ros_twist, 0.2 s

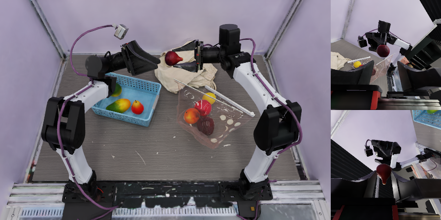R 375 -31 371, 13 98 -16, -58 -6 -81, 47. L 359 44 367, 8 -96 28, -80 10 59, 77. Camera -181 16 943, 52 -1 -86, -1 -100 0

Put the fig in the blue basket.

right_twist: {linear: {x: 0.000, y: 0.000, z: 0.000}, angular: {x: 0.00, y: -0.01, z: 0.01}}
right_gripper: {position: 0.027}
left_twist: {linear: {x: -0.001, y: 0.001, z: 0.002}, angular: {x: 0.00, y: 0.00, z: 0.00}}
left_gripper: {position: 0.077}
